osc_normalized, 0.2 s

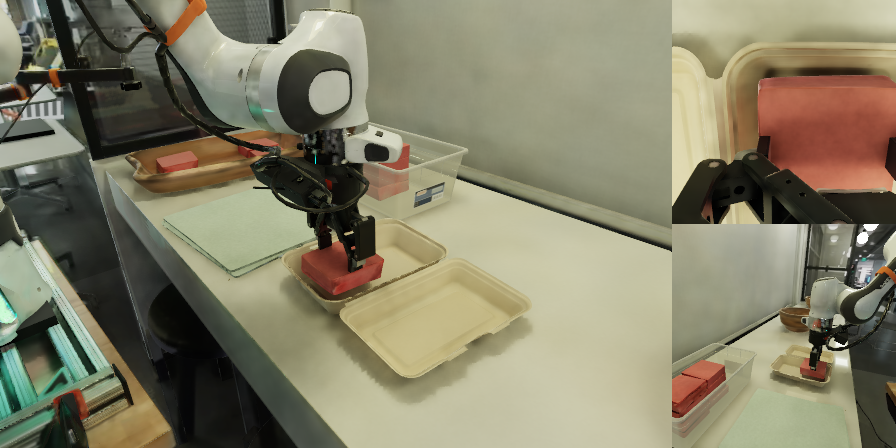R 406 -244 46, -2 -2 -100, 15 99 -2, 78. Camera 25 -689 409, 58 68 -45, 75 -66 -5

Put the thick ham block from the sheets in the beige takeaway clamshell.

[-0.003, 0.002, -0.024, 0.000, 0.000, 0.000, 0.15]
